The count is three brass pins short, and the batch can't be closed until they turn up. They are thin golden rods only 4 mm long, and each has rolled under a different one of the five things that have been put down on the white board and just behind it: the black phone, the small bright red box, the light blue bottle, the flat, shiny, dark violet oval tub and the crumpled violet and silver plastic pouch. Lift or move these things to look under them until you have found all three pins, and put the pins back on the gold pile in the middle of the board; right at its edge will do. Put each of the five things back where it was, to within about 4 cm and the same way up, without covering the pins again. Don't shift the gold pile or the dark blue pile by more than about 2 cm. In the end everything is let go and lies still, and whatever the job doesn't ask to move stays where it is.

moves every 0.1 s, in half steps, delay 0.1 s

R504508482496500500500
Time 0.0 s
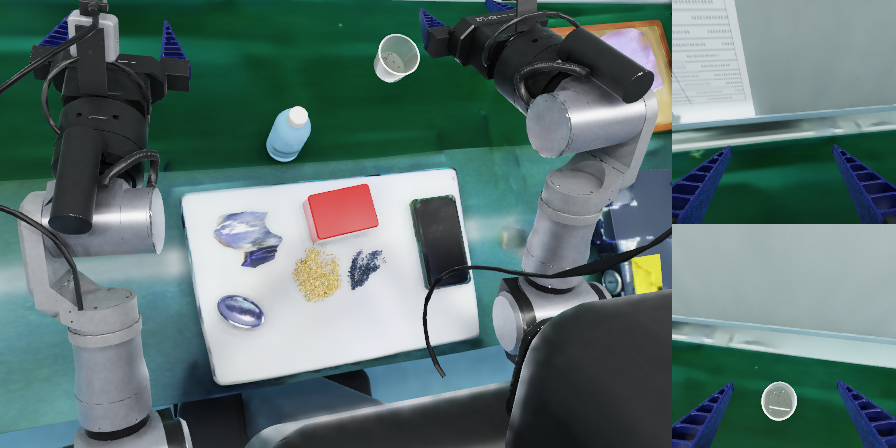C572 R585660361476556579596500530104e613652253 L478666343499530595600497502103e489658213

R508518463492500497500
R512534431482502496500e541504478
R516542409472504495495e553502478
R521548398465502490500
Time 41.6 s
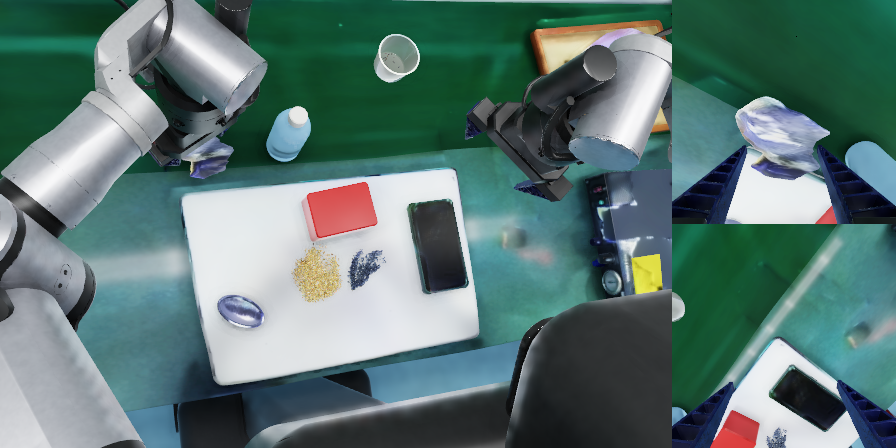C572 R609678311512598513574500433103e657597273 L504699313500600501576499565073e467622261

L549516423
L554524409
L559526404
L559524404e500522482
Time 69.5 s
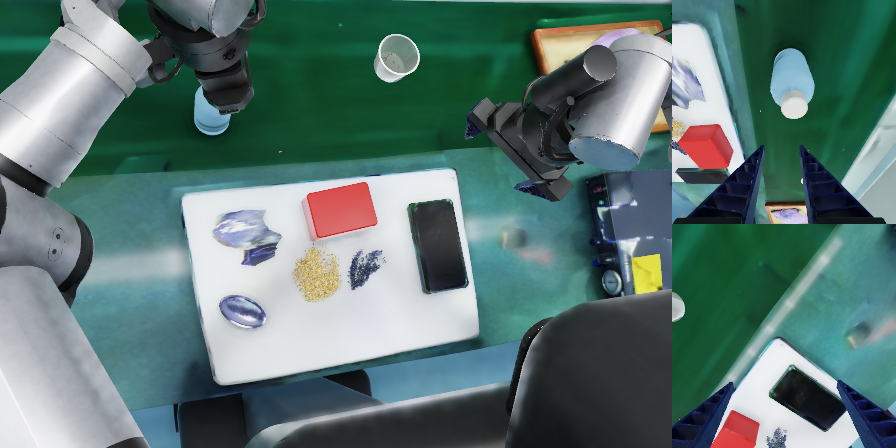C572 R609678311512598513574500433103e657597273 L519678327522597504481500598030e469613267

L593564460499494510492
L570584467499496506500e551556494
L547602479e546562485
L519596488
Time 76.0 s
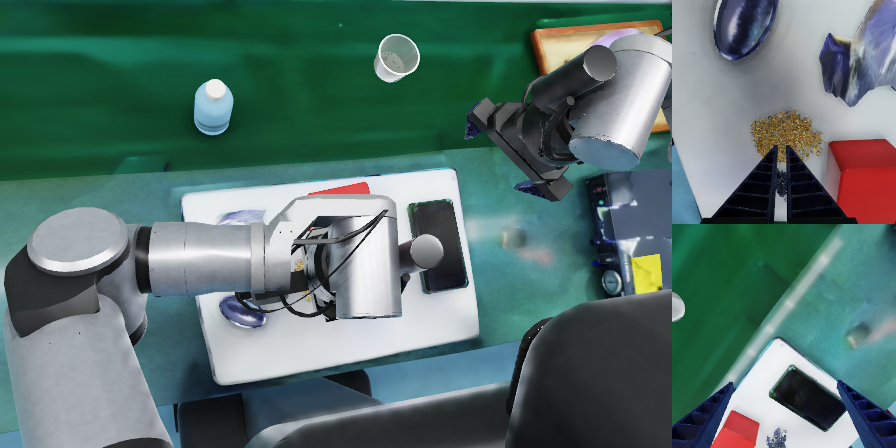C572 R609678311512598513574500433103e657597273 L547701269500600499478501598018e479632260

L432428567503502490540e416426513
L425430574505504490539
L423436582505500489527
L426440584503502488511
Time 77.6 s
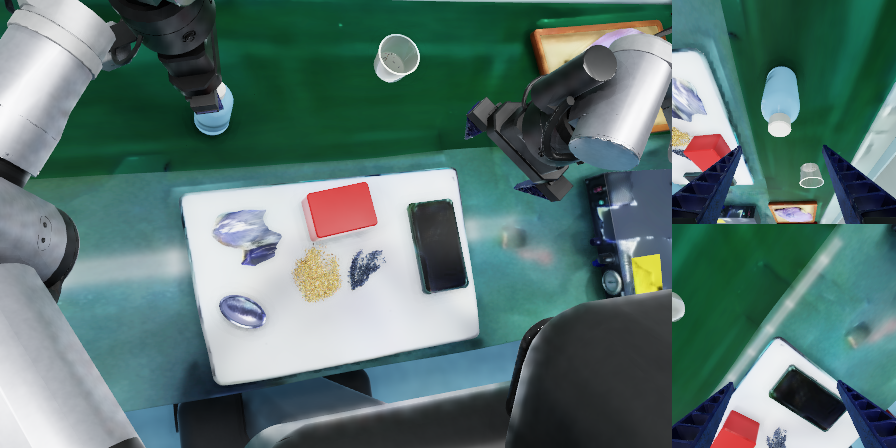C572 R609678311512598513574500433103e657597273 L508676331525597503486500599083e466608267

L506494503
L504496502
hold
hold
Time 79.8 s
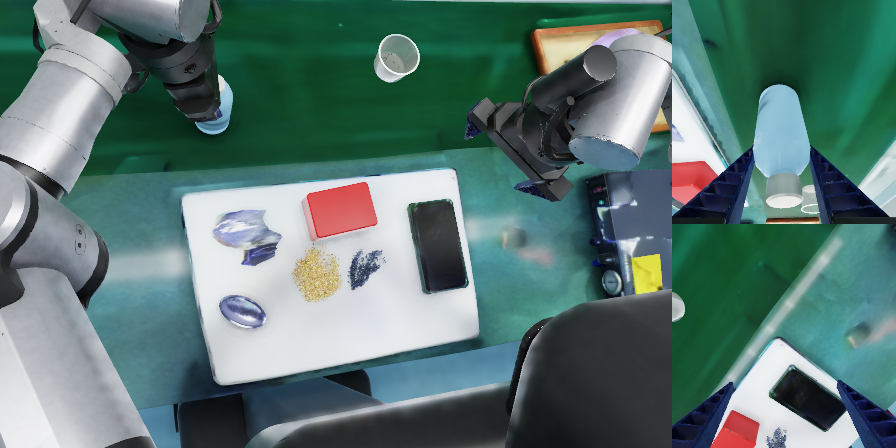C572 R609678311512598513574500433103e657597273 L509695331526596504485500599054e470616267

L496506496
L498488496
L498470496
L519470494
L541482490
L569496479
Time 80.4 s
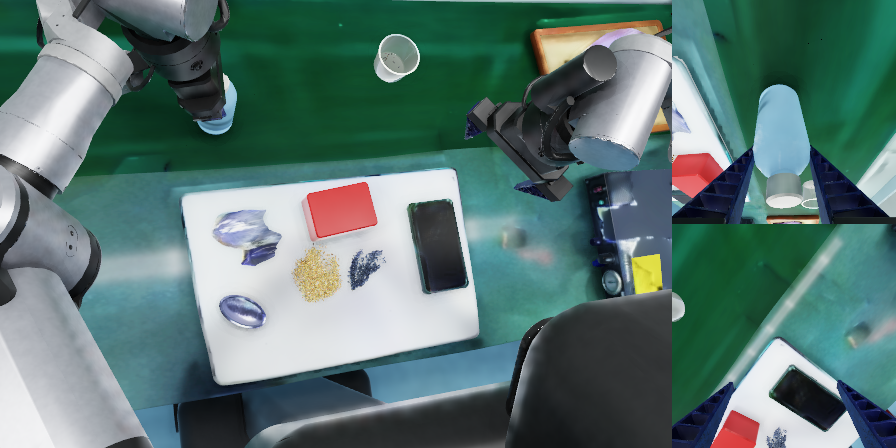C572 R609678311512598513574500433103e657597273 L511691330525597504485500599054e470615267

L585506473
L594508470
L590506472
L569510477
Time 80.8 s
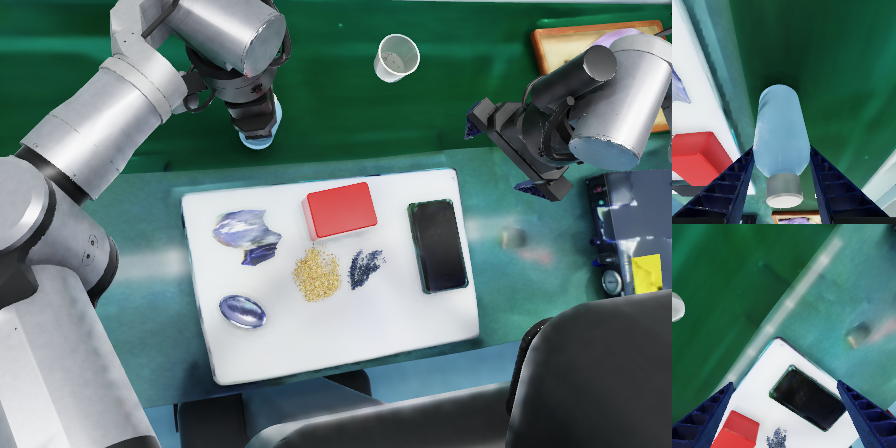C572 R609678311512598513574500433103e657597273 L528691325525597503485500599054e473617267

L550510485e524520501
L523516494e517518496
L510520497
L498514502500500500531
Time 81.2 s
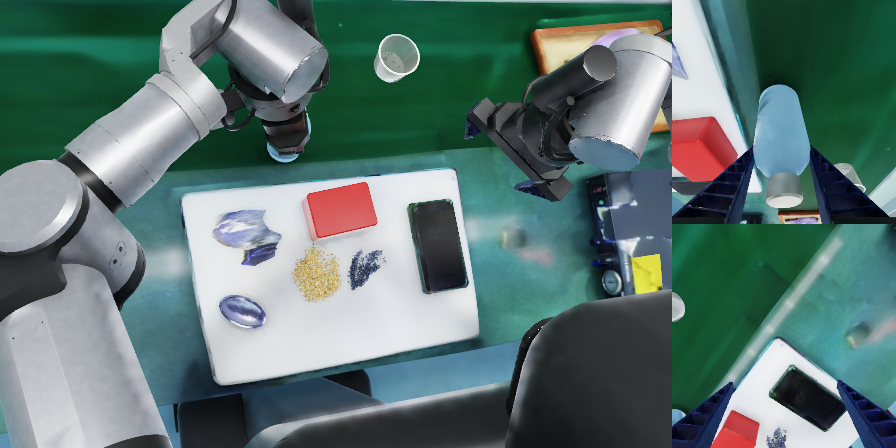C572 R609678311512598513574500433103e657597273 L537694322525597503486500599054e478620267

L498506498500500500531
L498504498500500500525
L498502500500500500506
L496502500
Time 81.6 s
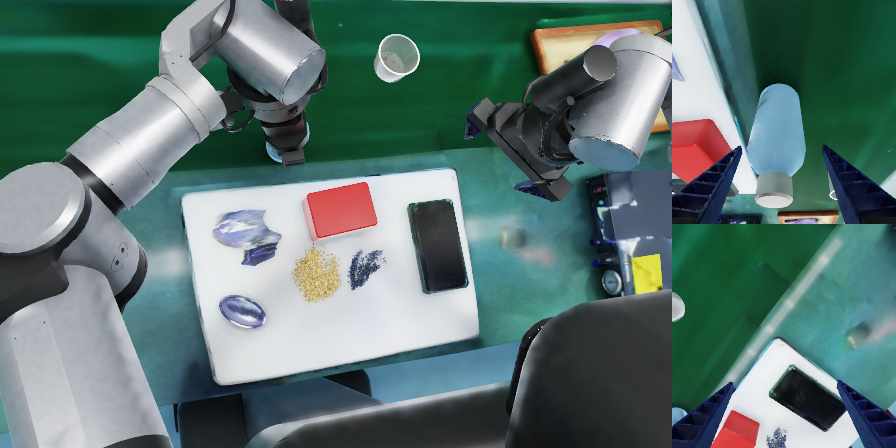C572 R609678311512598513574500433103e657597273 L537695322526597504486500599083e478621267

L496502500
L483494492502506504520
L469486487501512506520
L442476476504528515510
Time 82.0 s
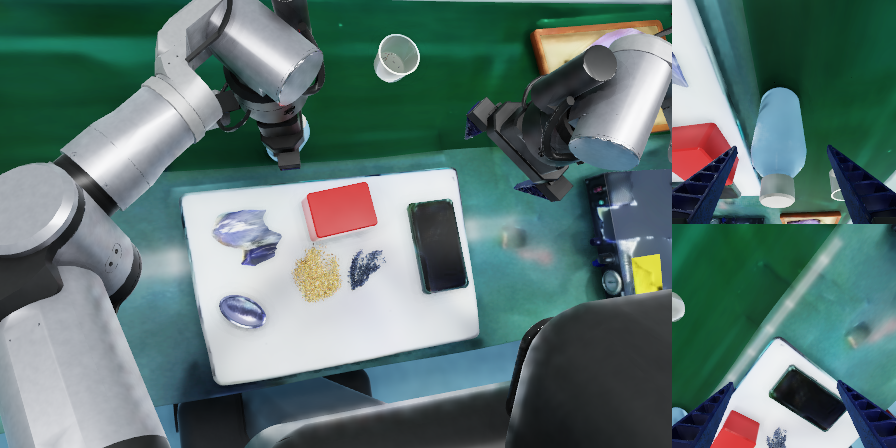C572 R609678311512598513574500433103e657597273 L535694322524597503489499599097e476620267

L425466466506542521500
L423462465507550525500
L425462468509554527500
L423462467509556527500
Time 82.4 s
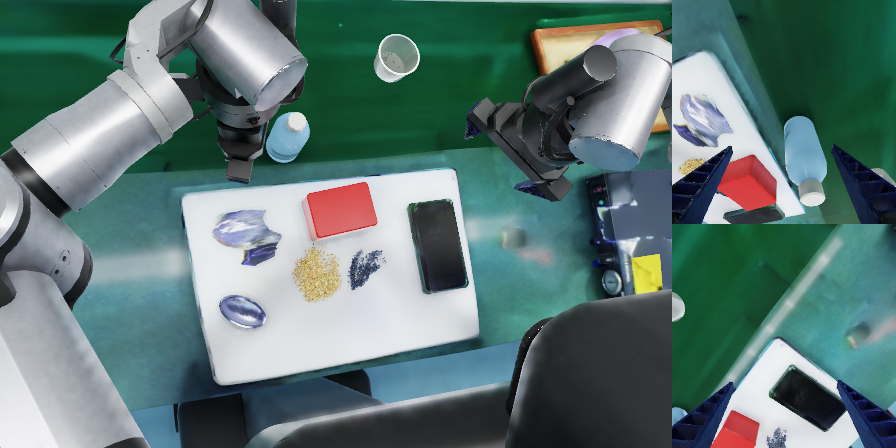C572 R609678311512598513574500433103e657597273 L520688315510600502521496598102e467614265

L423462467509556527500
L423462467509550527500
L423460465509546525500
L443470474506532515500
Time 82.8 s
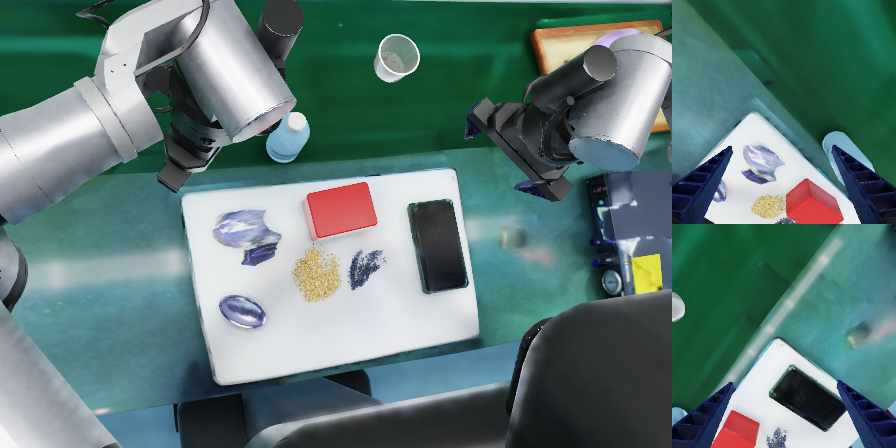C572 R609678311512598513574500433103e657597273 L503680308492599508557498582102e458607262

L462480482503518508500
L481490490500508504500
L494498497
hold
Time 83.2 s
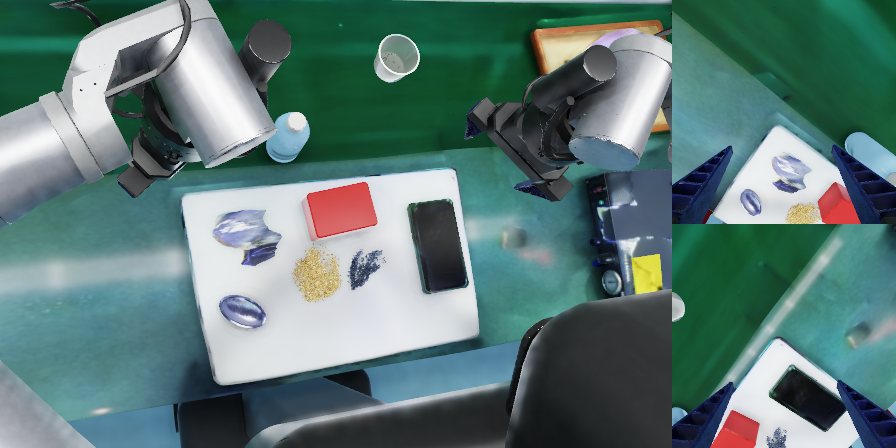C572 R609678311512598513574500433103e657597273 L496677305487598512567500574102e452603258

hold
hold
hold
hold
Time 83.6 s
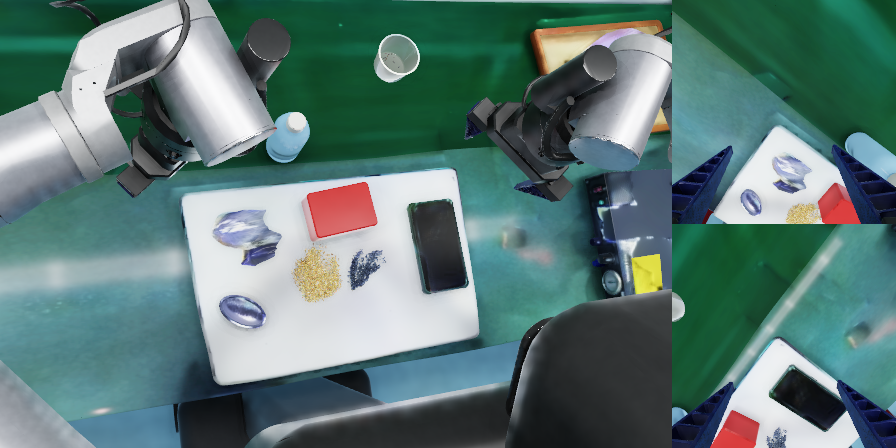C572 R609678311512598513574500433103e657597273 L496677305487599511567500574102e453603259

hold
hold
hold
hold
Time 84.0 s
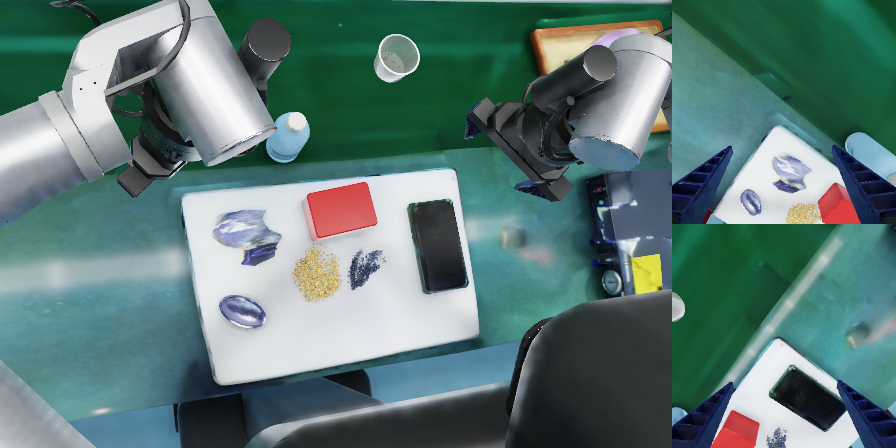C572 R609678311512598513574500433103e657597273 L496677305487599511567500574102e453603259

hold
hold
hold
hold
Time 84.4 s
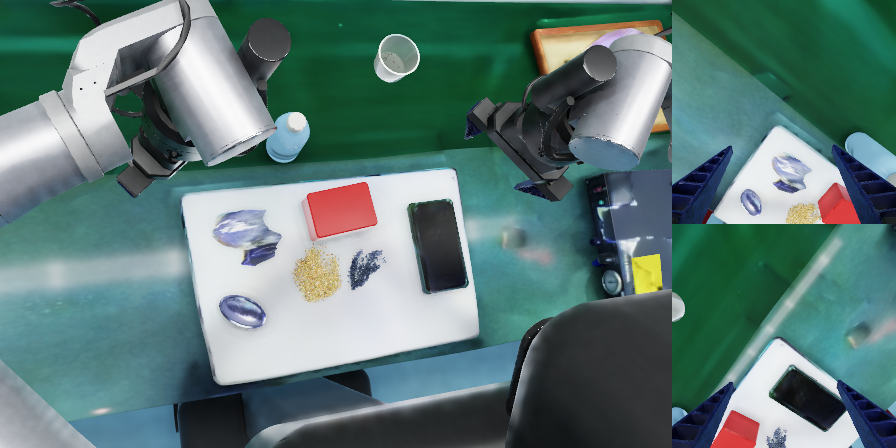C572 R609678311512598513574500433103e657597273 L496677305487599511567500574102e453603259

done
